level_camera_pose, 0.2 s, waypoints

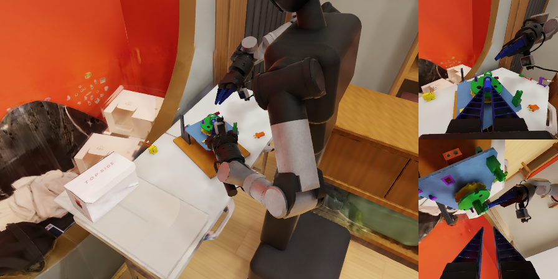R 38 708 978, -47 46 -76, 58 -49 -65, 24. L 27 762 896, -25 1 97, 96 -12 25, 16. Camera 942, 0 68 73, 100 0 0
R510677495453546424558451435024 L507691474475501597596488525016

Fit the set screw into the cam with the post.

R509677495453546424558451435024 L506690474474501597594522525000
